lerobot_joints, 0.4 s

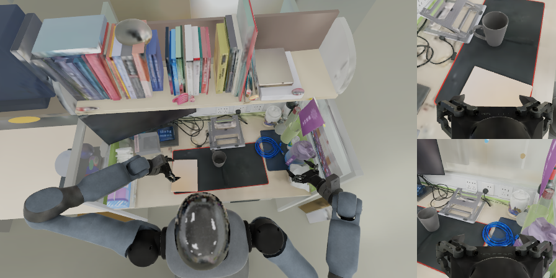R joints -127 51 108 121 49 -34 -51, 304 -459 276, 76 30 -58, 37 -93 0, 103. L joints 106 28 -54 -124 -71 25 17, 371 142 142, 19 -46 -86, -95 -32 -4, 103. Camera -8 -22 1305, 43 -2 -90, -7 -100 -2
{"right_j1.pos": -127.2, "right_j2.pos": 51.1, "right_j3.pos": 107.5, "right_j4.pos": 121.1, "right_j5.pos": 49.5, "right_j6.pos": -33.8, "right_j7.pos": -50.9, "right_grip.pos": 100, "left_j1.pos": 105.8, "left_j2.pos": 28.0, "left_j3.pos": -54.0, "left_j4.pos": -124.3, "left_j5.pos": -71.4, "left_j6.pos": 25.0, "left_j7.pos": 17.3, "left_grip.pos": 100}

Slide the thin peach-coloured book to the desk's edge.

{"right_j1.pos": -127.2, "right_j2.pos": 51.1, "right_j3.pos": 107.5, "right_j4.pos": 121.1, "right_j5.pos": 49.5, "right_j6.pos": -33.8, "right_j7.pos": -50.9, "right_grip.pos": 100, "left_j1.pos": 118.0, "left_j2.pos": 44.7, "left_j3.pos": -62.3, "left_j4.pos": -118.5, "left_j5.pos": -86.4, "left_j6.pos": 25.0, "left_j7.pos": 4.7, "left_grip.pos": 100}
